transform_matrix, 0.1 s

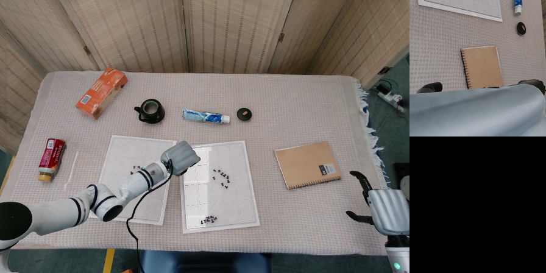R 332 -424 196, 49 42 -77, 85 -5 52, 103, tips -17 69 145, -20 159 147, -29 79 93, -42 84 75, -56 85 63. L 453 47 89, -16 -18 -97, 64 -76 4, 10, tips 5 99 111, 25 114 141, 24 81 82, 39 86 72, 57 83 68. Camera 208 -20 875, 42 1 -91, -2 -100 -2
right matrix: -0.182 0.855 0.486 0.332 0.907 -0.046 0.419 -0.424 0.381 0.517 -0.767 0.196; gripper: 0.103; thumb: -0.017 0.069 0.145; index: -0.020 0.159 0.147; middle: -0.029 0.079 0.093; ring: -0.042 0.084 0.075; little: -0.056 0.085 0.063
left matrix: 0.748 0.645 -0.156 0.453 0.620 -0.763 -0.181 0.047 -0.236 0.038 -0.971 0.089; gripper: 0.010; thumb: 0.005 0.099 0.111; index: 0.025 0.114 0.141; middle: 0.024 0.081 0.082; ring: 0.039 0.086 0.072; little: 0.057 0.083 0.068

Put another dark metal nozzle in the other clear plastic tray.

left matrix: 0.738 0.659 -0.146 0.450 0.636 -0.751 -0.175 0.018 -0.225 0.036 -0.974 0.076; gripper: 0.005; thumb: 0.005 0.099 0.112
